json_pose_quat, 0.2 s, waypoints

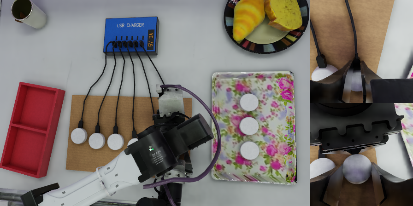R 251 -140 28, 97 -6 -25, -6 -100 0, 49. L 293 -136 29, 38 3 -92, 10 -100 1, 12. Camera 300 -206 705, 11 19 -98, 2 -98 -19
{"right": {"position": [0.251, -0.140, 0.028], "rotation": [0.020, 0.790, -0.024, 0.612], "gripper": 0.049}, "left": {"position": [0.293, -0.136, 0.029], "rotation": [0.005, -0.980, -0.049, -0.195], "gripper": 0.012}}

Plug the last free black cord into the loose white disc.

{"right": {"position": [0.251, -0.140, 0.027], "rotation": [0.020, 0.789, -0.026, 0.614], "gripper": 0.036}, "left": {"position": [0.289, -0.135, 0.029], "rotation": [0.013, -0.980, -0.043, -0.193], "gripper": 0.000}}
